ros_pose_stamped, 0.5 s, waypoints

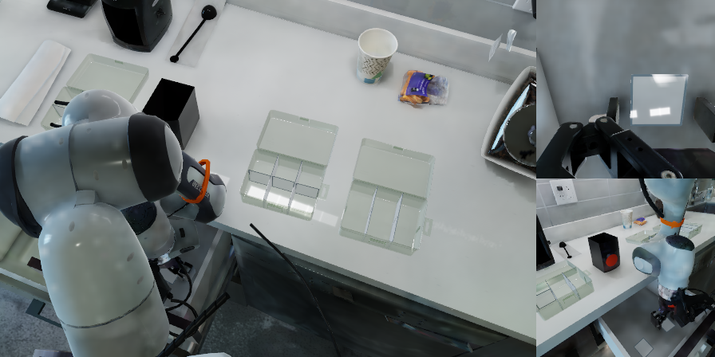R 315 113 -186, 0 0 -100, 40 92 0, 68. Camera -1 -151 962, 45 4 -89, 9 -100 0
pose: {position: {x: 0.3148, y: 0.1129, z: -0.1861}, orientation: {x: -0.202, y: -0.979, z: 0.001, w: 0.001}}
gripper: {position: 0.0680}

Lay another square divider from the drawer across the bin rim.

pose: {position: {x: 0.3153, y: 0.1133, z: -0.1843}, orientation: {x: -0.200, y: -0.980, z: 0.001, w: 0.000}}
gripper: {position: 0.0636}
